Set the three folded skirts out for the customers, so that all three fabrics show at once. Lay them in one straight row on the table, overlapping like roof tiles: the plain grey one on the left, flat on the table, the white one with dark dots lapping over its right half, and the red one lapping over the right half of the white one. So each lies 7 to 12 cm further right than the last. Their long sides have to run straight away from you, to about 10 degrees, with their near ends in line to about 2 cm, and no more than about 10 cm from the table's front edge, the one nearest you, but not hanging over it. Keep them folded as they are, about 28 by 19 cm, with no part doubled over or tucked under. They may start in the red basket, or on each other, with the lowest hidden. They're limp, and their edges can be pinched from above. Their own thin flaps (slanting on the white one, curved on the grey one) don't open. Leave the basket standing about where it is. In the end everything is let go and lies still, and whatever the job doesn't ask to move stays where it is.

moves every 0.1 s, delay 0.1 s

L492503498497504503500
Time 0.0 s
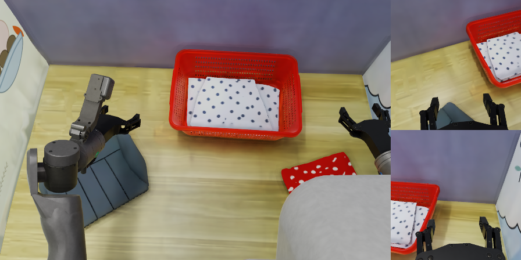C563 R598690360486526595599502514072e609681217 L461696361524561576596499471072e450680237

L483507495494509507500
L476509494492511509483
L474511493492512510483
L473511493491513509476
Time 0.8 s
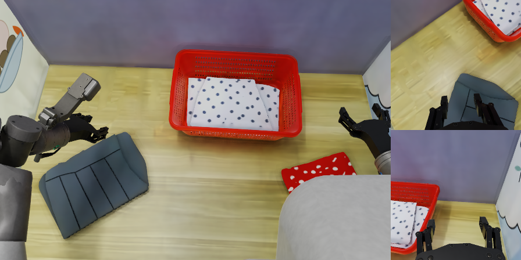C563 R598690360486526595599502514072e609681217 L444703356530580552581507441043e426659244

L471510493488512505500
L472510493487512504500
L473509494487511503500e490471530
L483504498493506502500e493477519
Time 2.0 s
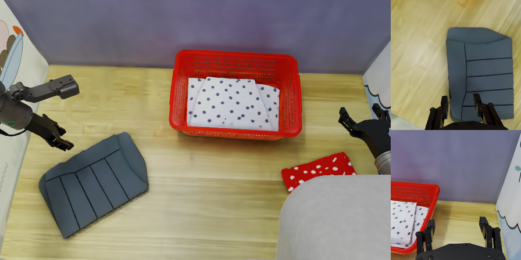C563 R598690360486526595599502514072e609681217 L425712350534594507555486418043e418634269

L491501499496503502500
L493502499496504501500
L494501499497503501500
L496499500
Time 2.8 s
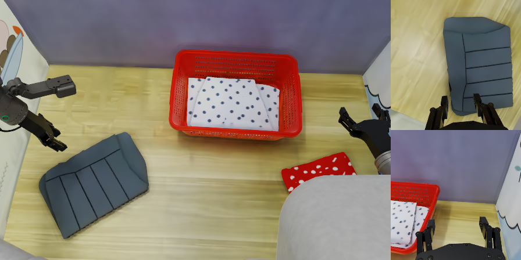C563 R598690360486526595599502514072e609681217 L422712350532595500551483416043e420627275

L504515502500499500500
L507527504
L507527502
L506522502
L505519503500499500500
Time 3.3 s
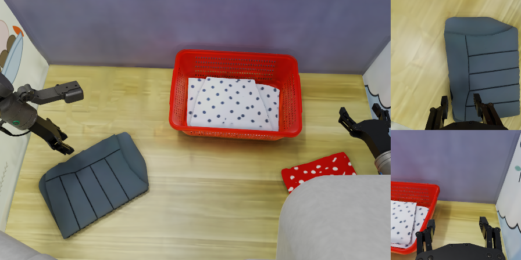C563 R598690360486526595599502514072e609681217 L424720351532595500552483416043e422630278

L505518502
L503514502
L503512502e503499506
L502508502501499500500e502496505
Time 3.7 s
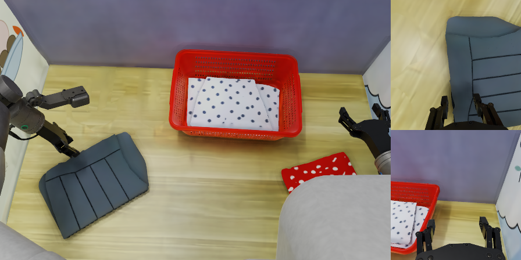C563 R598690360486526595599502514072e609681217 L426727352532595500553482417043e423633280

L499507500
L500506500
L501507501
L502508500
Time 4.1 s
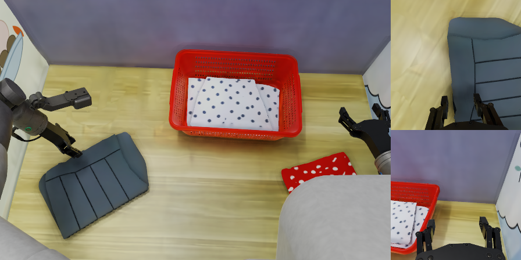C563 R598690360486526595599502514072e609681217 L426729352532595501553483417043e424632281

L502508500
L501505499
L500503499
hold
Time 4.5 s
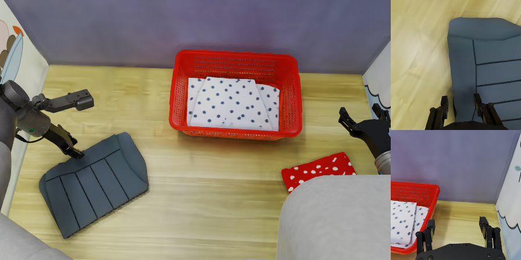C563 R598690360486526595599502514072e609681217 L427731352532595501553483417043e425633282

hold
L500510500
L500518500
L501516499
L500513499
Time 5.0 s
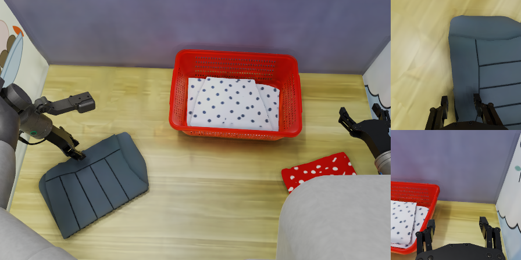C563 R598690360486526595599502514072e609681217 L427735353532595501553483417043e426635283

L500512500
L501512500
L501510500
L500506500
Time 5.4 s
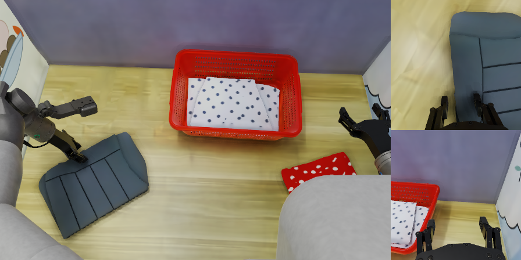C563 R598690360486526595599502514072e609681217 L427739353532595501553483417043e428638285

L500505500
L500507499
L500508499
L500507499
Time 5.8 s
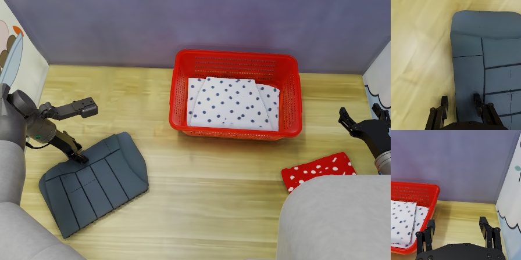C563 R598690360486526595599502514072e609681217 L427741353532595501553483417043e429639286

L500506499
L500505499e503499505
L500505498e503499504
L500505498
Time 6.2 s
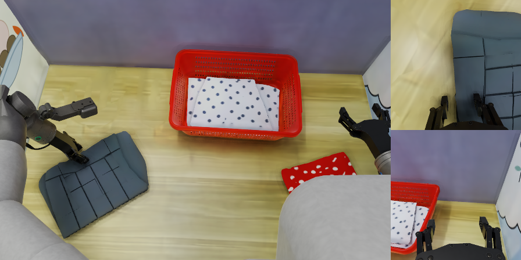C563 R598690360486526595599502514072e609681217 L427741353533594502554483417043e430639286

L500505498
L500505498
L500505498
L500505498
L500505498
L500505498
L500505498
L500505498
L500505498
L500505498
L500505498499500501460
L500505498499500501460
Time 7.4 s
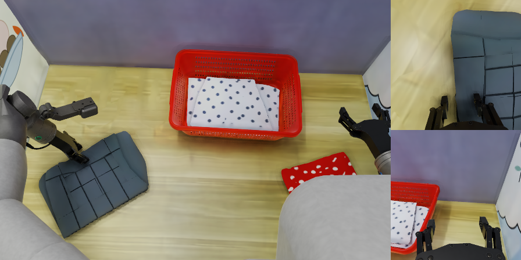C563 R598690360486526595599502514072e609681217 L427742353533594502554483417043e430638287

L497503499500500502469
L499503496499501501487
L499502495499501500492
L499502496499500500492
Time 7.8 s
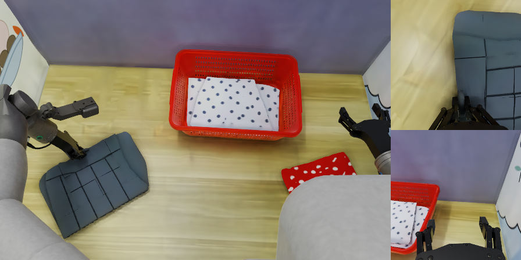C563 R598690360486526595599502514072e609681217 L427742353533595502554483417009e430638287

L499502496499500501492
L499502496
L499502497e503503502
L498502498e503503503
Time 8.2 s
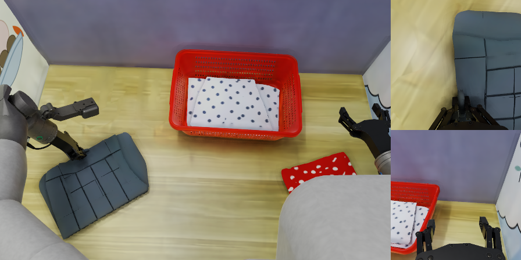C563 R598690360486526595599502514072e609681217 L427742353532595502553483417009e430638286

L499502498e503503503
L499501498
L499501498e503502502
L499502498e503503503
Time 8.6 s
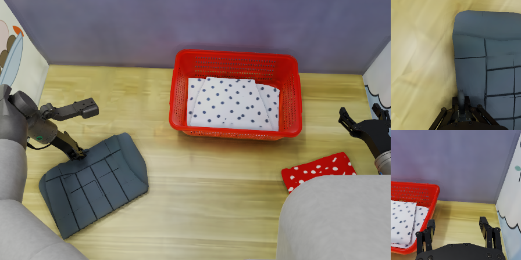C563 R598690360486526595599502514072e609681217 L427742353532595501553483417009e430638286

L499502498e503503503
L499501498e503503503
L499501498e503503503
L499501498e503503503
L499502499e503503503
L499502499e504503503
L502489501500499501492
L506477503501498501492
L510464507503494501492
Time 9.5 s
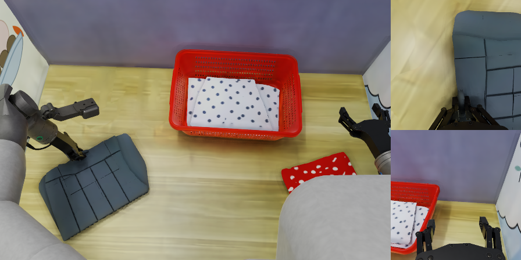C563 R598690360486526595599502514072e609681217 L428740352531595501555483418009e428637285

L513458511505491502492
L514462510506487502492
L513469509506484502492
L507481503505483503492
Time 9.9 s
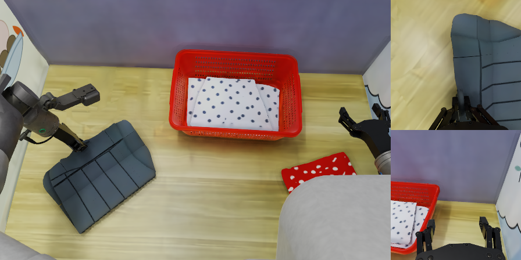C563 R598690360486526595599502514072e609681217 L431727354526596510568489428009e421629276

L503489500505483503492
L498495493504483503492
L495497490503483504492
L491499486502483504492
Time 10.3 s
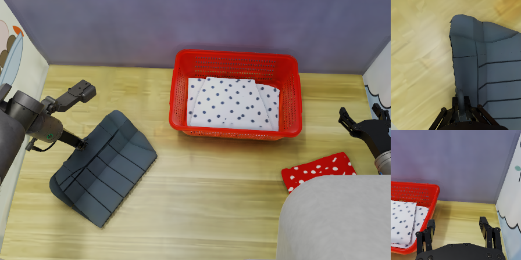C563 R598690360486526595599502514072e609681217 L431724353517596521585496447009e416627267

L489501484502483503492
L484504481501482502492
L482507480501482501492
L479509478501482500492
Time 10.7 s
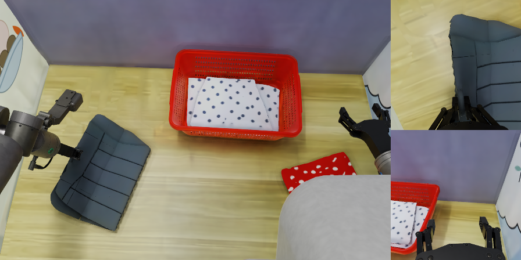C563 R598690360486526595599502514072e609681217 L426726346508596526596500471009e414625259

L478510477501482500492
L477513477500485501492
L480515478500489501492
L485512483500492500492
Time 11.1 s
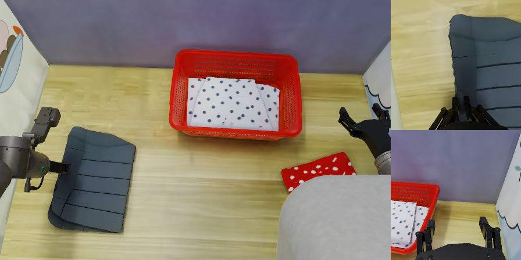C563 R598690360486526595599502514072e609681217 L417732337502596528600500494009e413623254

L487510486500495501492
L489509490
L491508491
L493506493
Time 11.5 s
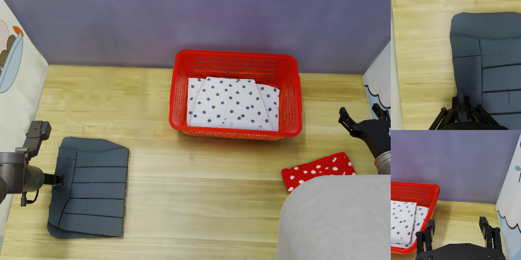C563 R598690360486526595599502514072e609681217 L413737332500596528600500500009e412622252

L494504494
L495503496
L496501498
L497501498
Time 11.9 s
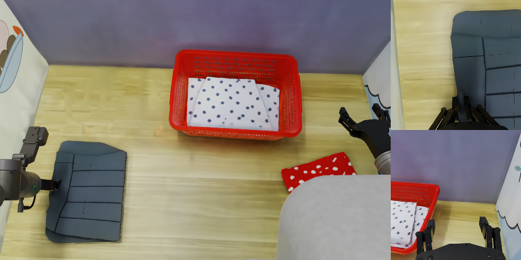C563 R598690360486526595599502514072e609681217 L411739329500596528600500500009e412622252

L497502498
L495503497
L496502497
L498500498
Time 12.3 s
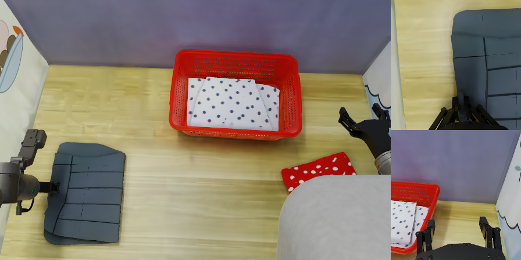C563 R598690360486526595599502514072e609681217 L410740328500596528600500500009e412622251

hold
hold
hold
hold
L500499501500500500516
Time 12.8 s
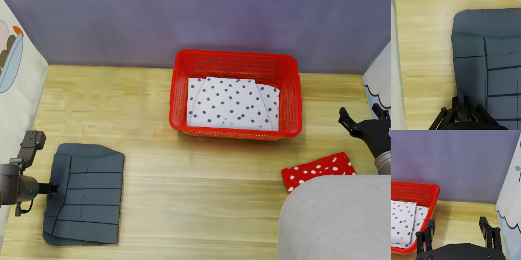C563 R598690360486526595599502514072e609681217 L409740328500596528600500500009e412622251

L500499501500500500516
L500499501500500500513
hold
hold
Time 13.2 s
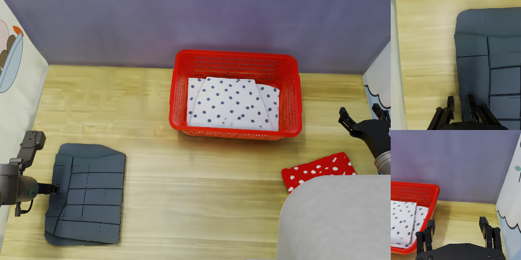C563 R598690360486526595599502514072e609681217 L409740327499596527600501500023e412622251

hold
hold
L504484504
L507468506
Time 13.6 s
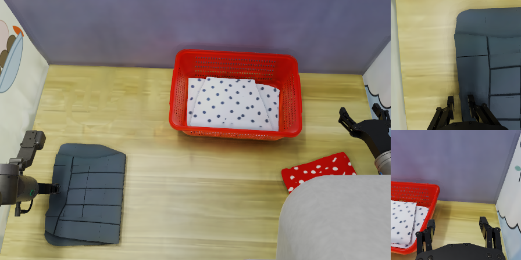C563 R598690360486526595599502514072e609681217 L410739327500596527600500500024e412621251

L514456513
L521453517502501501500
L530453523
L532455525
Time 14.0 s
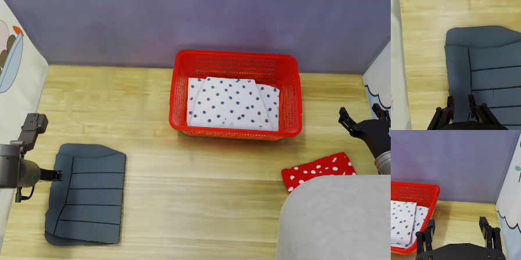C563 R598690360486526595599502514072e609681217 L416723332499596527600501500024e412618248

L531466525502501501500
L530476523502502501500
L530481520
L519487514
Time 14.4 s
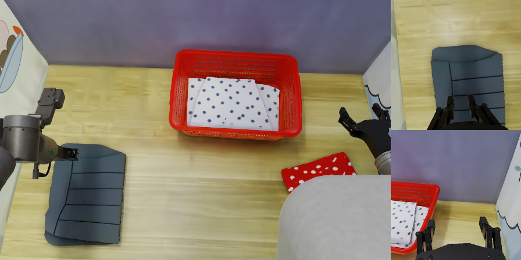C563 R598690360486526595599502514072e609681217 L428711340498596528600502499024e412619250

L520491515502501501500
L524493517
L533492522501502500500
L521494515
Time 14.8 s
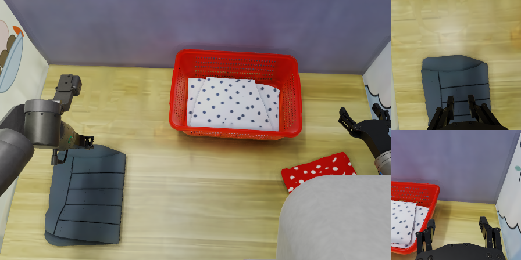C563 R598690360486526595599502514072e609681217 L437707346497596529600503499024e413622256

L521497515501501501500
L525499518
L533499523501501500500
L521499516
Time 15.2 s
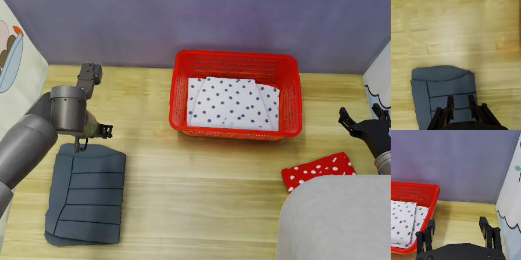C563 R598690360486526595599502514072e609681217 L447706352497595530600504497024e415626264

L521499515501501501500e508513517
L525500518
L534502520
L521501514501500500500
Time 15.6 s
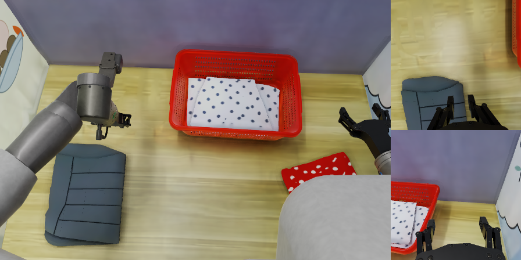C563 R598690360486526595599502514072e609681217 L457706359496595531600505496024e419631273

L521500515
L525501518501500502500
L533501520
L521501513
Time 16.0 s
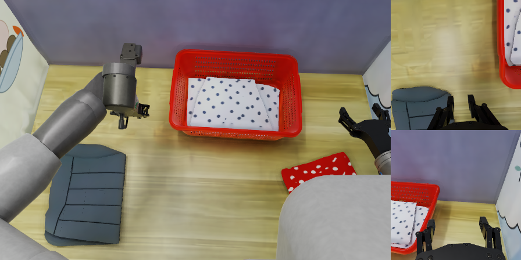C563 R598690360486526595599502514072e609681217 L467706365495595532600507496024e425634281

L520502514500501501500
L525503518e518499524
L533503521e523499528
L520502514501500501500
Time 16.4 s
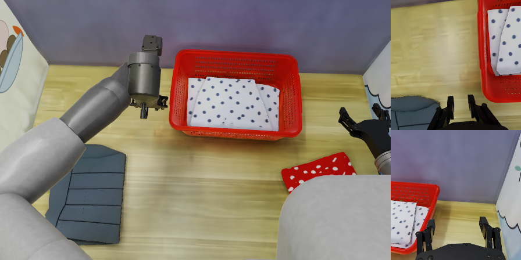C563 R598690360486526595599502514072e609681217 L478706372495595532600507495024e432636290

L520503514
L524505517501501502500
L532505520
L520504513
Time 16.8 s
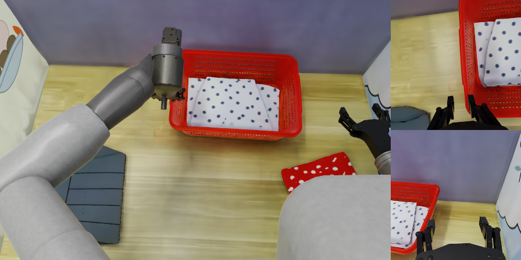C563 R598690360486526595599502514072e609681217 L488707378494594534599508494024e440636297

L517503512e517495514
L516503514e518494515
L519502513501501501500
L514502510
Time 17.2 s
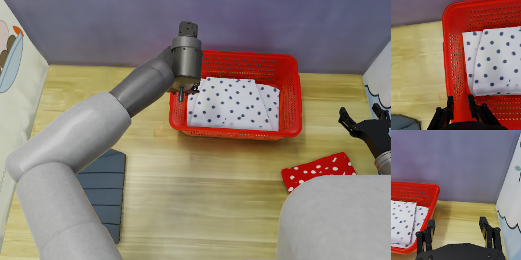C563 R598690360486526595599502514072e609681217 L495708383494594534599509494024e448636303

L512503508
L508502506
L507502505
L506502504
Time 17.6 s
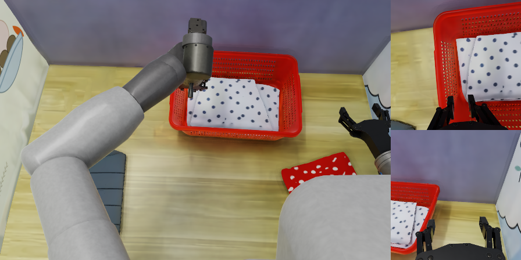C563 R598690360486526595599502514072e609681217 L500709386493594535599509493024e452636306

L506502504
L505501504
L506501504500500501500
L506501503
